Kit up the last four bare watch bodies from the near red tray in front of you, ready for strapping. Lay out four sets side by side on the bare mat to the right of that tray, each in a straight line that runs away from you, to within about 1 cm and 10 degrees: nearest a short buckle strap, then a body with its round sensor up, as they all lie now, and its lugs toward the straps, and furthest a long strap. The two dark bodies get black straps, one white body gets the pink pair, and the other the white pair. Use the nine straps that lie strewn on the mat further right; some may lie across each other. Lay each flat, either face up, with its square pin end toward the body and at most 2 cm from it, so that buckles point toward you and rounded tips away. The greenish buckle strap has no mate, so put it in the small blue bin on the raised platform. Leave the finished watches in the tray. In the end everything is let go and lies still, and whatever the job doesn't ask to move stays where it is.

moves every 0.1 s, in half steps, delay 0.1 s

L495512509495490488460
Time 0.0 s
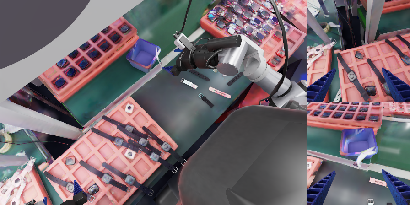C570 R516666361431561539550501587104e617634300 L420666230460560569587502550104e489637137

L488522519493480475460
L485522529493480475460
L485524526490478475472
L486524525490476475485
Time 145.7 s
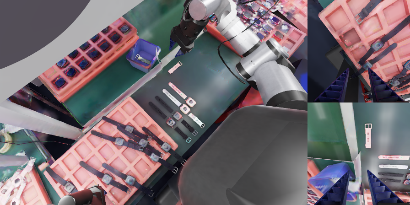C570 R525682378478597505558518421040e584619328 L458677219500600500473500596044e445620157

R508570500487530494500
R507566501488530492500
R508558500490528494500
R506542500493518496500
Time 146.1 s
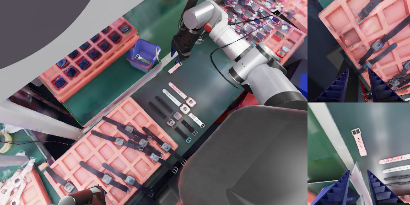C570 R526695377483598501542509410040e580622326 L458677219500600500473500596044e445620157

R504534501496514496500
R501530501496514496500
R503526500496512496500
R503520500497510497500
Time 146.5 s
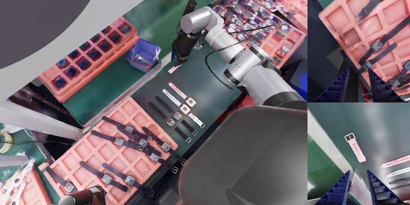C570 R527702377486599499532504405040e576623326 L458677219500600500473500596044e445620157

R501518501497508497500
R501512501499506499500
R501510501499506499500
R501512501500506497500
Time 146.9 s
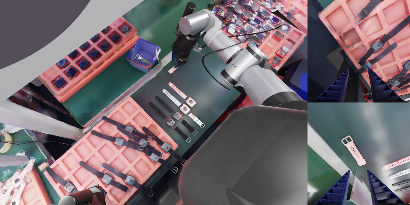C570 R528705377487599498527501404040e574623326 L458677219500600500473500596044e445620157

R501514501500506497500
R500512500499506499500
R501508501
hold
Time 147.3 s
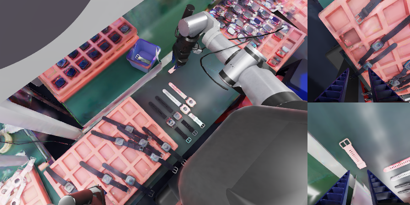C570 R528708377488599497522500403040e573623326 L458677219500600500473500596044e445620157

hold
hold
hold
R499522499
R499544499
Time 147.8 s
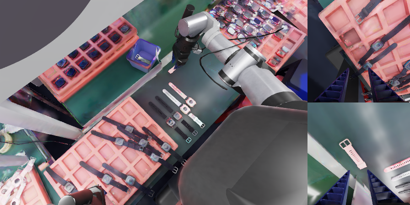C570 R528708378488599498523500403040e571623326 L458677219500600500473500596044e445620157

R503544497499498499500
R504530498
R503518500
R501512499
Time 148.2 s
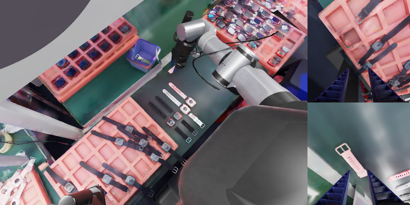C570 R528716377488599497524500403040e566623325 L458677219500600500473500596044e445620157

R500504500500500500460
R500502500500500500460
R500502500500500500475
R501502499500500500477
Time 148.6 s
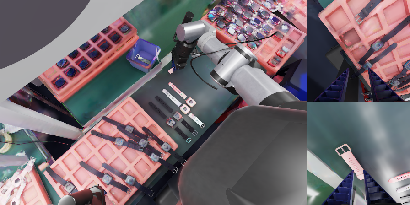C570 R528717377488599497524500403023e565622325 L458677219500600500473500596044e445620157

R501502499500500500477
R503502500500502500477
R503490500
R503478500
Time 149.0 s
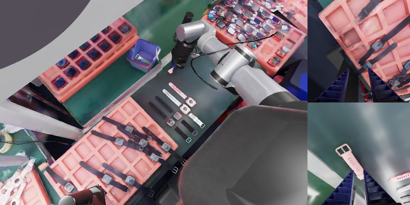C570 R528716377488599497523500403023e566623325 L458677219500600500473500596044e445620157

R499462501
R496452502
R497470503
R499490501
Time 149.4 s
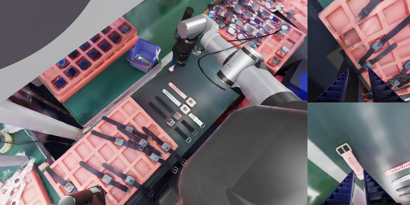C570 R528710377489599497523500403023e571624325 L458677219500600500473500596044e445620157

hold
hold
hold
hold
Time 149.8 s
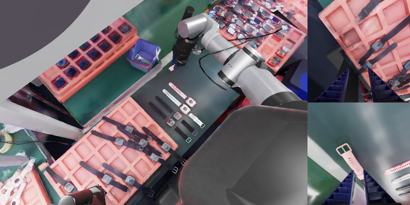C570 R528709377489599498523500403023e572624325 L458677219500600500473500596044e445620157

hold
hold
hold
R509498481499512499490
R520496462499524499490
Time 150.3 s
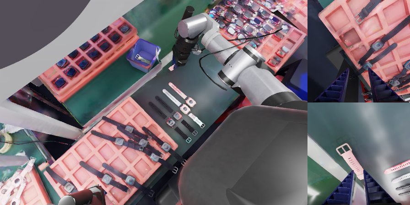C570 R528709377488599497521500402023e574625325 L458677219500600500473500596044e445620157

R529496446500528497490
R531494442501532499490
R529494440501534499490
R532494440501534499490
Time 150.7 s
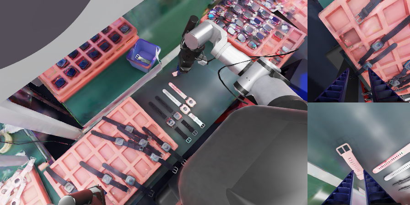C570 R534708366490599499496499400023e589632319 L458677219500600500473500596044e445620157

R531494442501532499490
R532494440501534499490
R529494437501534499490
R529494437500534500490
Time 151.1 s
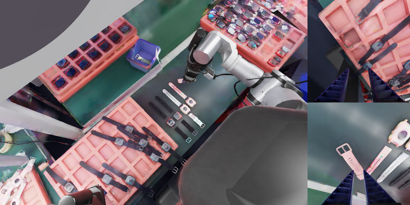C570 R541707354491600502469500405023e602637310 L458677219500600500473500596044e445620157

R529494440500534500490
R532494440501536499490e547504456
R530494439501536501490e549498458
R530494439501532501490
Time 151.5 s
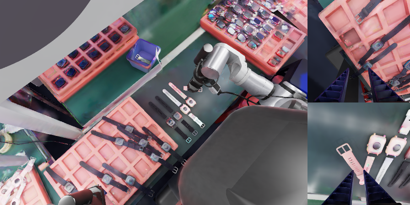C570 R548705341493600505444500417023e610640299 L458677219500600500473500596044e445620157

R529494437501534501490
R529494437501536501490
R528496439501536501490e535496451
R529498440501534501490e536490454
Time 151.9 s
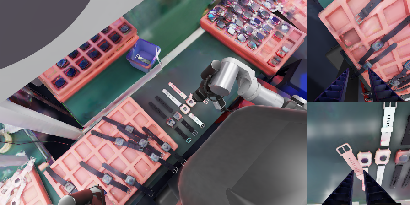C570 R554704329494600508424500436023e618641288 L458677219500600500473500596044e445620157

R526512443501532501490
R524522446501534501490
R515540459500530503490
R507550474499522501490e501508460
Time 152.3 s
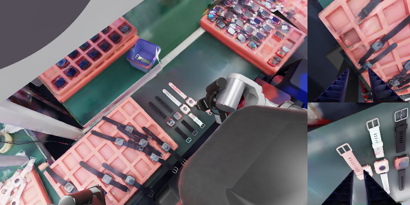C570 R560708318495599511409500459023e622641276 L458677219500600500473500596044e445620157

R506536487499512499490e499504483
R501524493500506500490
R499524499500506503490
R500520497
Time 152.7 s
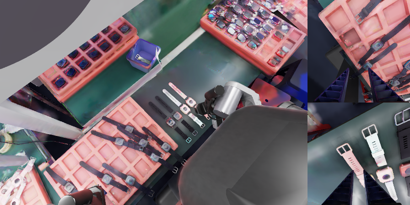C570 R561715317495599512406500466023e622643271 L458677219500600500473500596044e445620157

R501514499499502499490
R500508497500502500514
R499502499500500500511
R499502499500500500508
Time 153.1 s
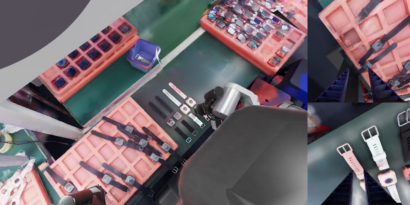C570 R561716317496599511406500467028e622643270 L458677219500600500473500596044e445620157

hold
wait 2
R497488500
R497476500
R499464501
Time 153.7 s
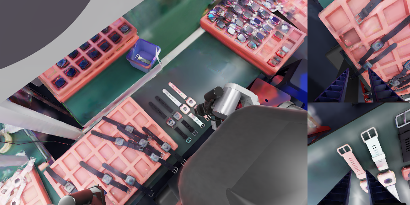C570 R561715316496599511405500467033e622643271 L458677219500600500473500596044e445620157

R500456503
R499472504
R498490506
hold
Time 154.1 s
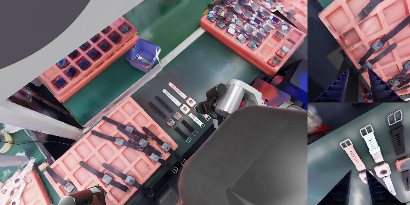C570 R561709316496599511406500467033e622642272 L458677219500600500473500596044e445620157

hold
hold
R507488517499500499540
R512478532496500499540
R517468550494500498540
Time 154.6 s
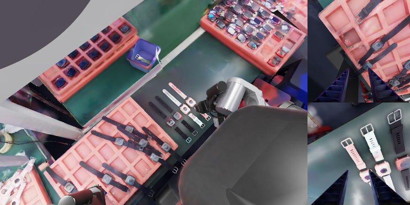C570 R561707318496599510406499467056e622642274 L458677219500600500473500596044e445620157

R519464554496500496537
R518462558497500497525
R517464556494500498510e514458571
R520464558494502498500e517448577
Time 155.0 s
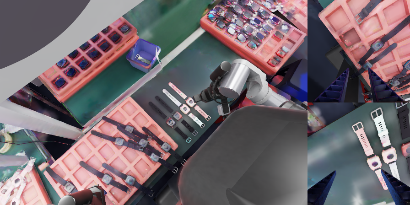C570 R565700328498600505406499467102e622639285 L458677219500600500473500596044e445620157

R520464558496500496500
R516468549494500498500
R514472545e507454546
R509486526e510462531
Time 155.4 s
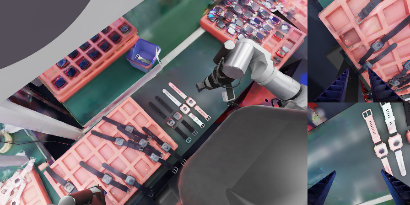C570 R568692339499600500406499467102e623631297 L458677219500600500473500596044e445620157

R506498508
R502504494
R503502497
hold
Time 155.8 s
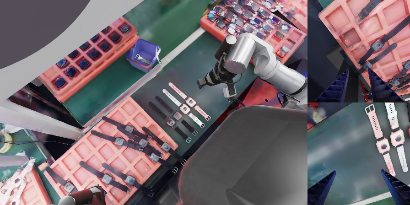C570 R569692341500600500406500467102e624627300 L458677219500600500473500596044e445620157

hold
hold
hold
hold
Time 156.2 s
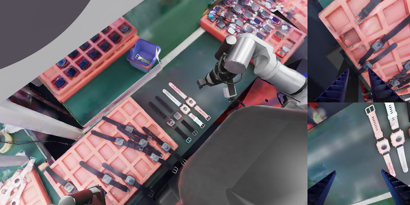C570 R569692340500600500406500467102e625627300 L458677219500600500473500596044e445620157

hold
hold
hold
hold
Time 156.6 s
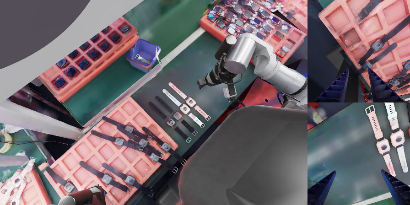C570 R569692340500600500406500467102e625627300 L458677219500600500473500596044e445620157

hold
hold
hold
hold
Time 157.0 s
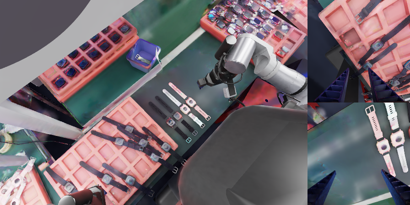C570 R569692340500600500406500467102e625627300 L458677219500600500473500596044e445620157

done
